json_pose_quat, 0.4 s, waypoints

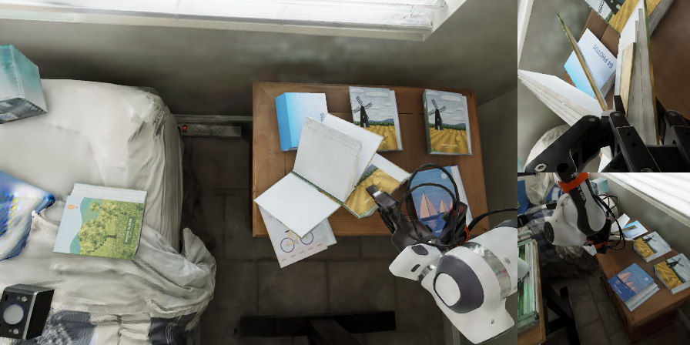R 488 -13 97, 75 28 -60, -46 -43 -78, 28. Camera 427 323 876, 15 -9 -98, -5 -100 8
{"arm": {"position": [0.488, -0.013, 0.097], "rotation": [0.334, -0.789, 0.419, -0.300], "gripper": 0.028}}

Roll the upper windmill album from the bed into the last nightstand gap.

{"arm": {"position": [0.460, -0.046, 0.083], "rotation": [0.342, -0.629, 0.659, -0.231], "gripper": 0.000}}
